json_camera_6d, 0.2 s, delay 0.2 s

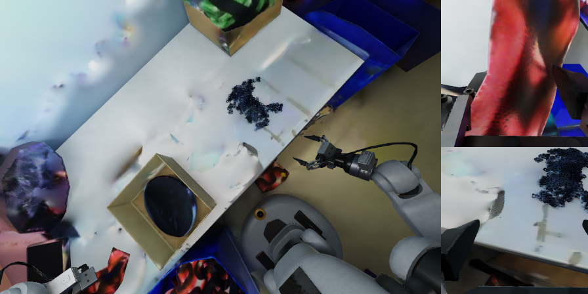R 316 1 728, -65 -29 70, 50 -86 11, 98. L -467 509 654, -3 51 86, 64 67 -37, 54. Camera 932, -11 -16 -98
{"right": {"position": [0.316, 0.001, 0.728], "rotation": [-0.568, -0.420, -0.707, 0.502, -0.858, 0.107], "gripper": 0.098}, "left": {"position": [-0.467, 0.509, 0.654], "rotation": [0.764, -0.544, 0.347, 0.644, 0.667, -0.375], "gripper": 0.054}}

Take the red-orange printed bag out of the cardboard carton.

{"right": {"position": [0.316, 0.001, 0.728], "rotation": [-0.568, -0.420, -0.707, 0.502, -0.858, 0.107], "gripper": 0.098}, "left": {"position": [-0.488, 0.549, 0.702], "rotation": [0.758, -0.548, 0.353, 0.651, 0.662, -0.371], "gripper": 0.014}}
